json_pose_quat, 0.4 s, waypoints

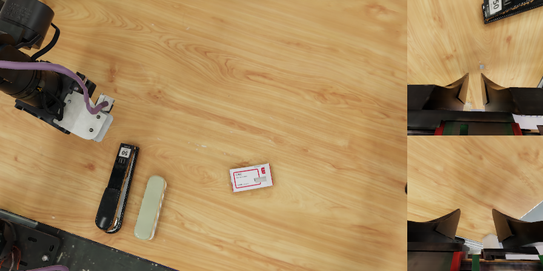R 310 -329 82, 30 16 -94, 47 -88 0, 82. L 250 268 57, 1 -34 -94, -99 15 -7, 31. Camera 155 -3 759, 16 6 -99, 32 -95 0
{"right": {"position": [0.310, -0.329, 0.082], "rotation": [0.040, -0.956, -0.241, -0.165], "gripper": 0.082}, "left": {"position": [0.250, 0.268, 0.057], "rotation": [0.105, 0.638, -0.750, 0.134], "gripper": 0.031}}

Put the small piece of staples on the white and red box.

{"left": {"position": [0.234, 0.269, 0.053], "rotation": [0.132, 0.643, -0.746, 0.113], "gripper": 0.030}}
